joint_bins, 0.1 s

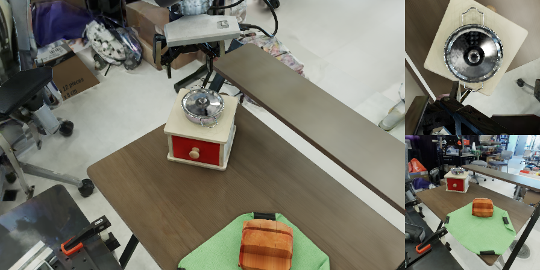R joints 25 33 -5 -90 2 122 -48, 648 250 221, 0 0 -100, -93 37 0, 88. Camera 249 -351 817, 39 54 -74, 81 -59 0

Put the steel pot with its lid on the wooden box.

done
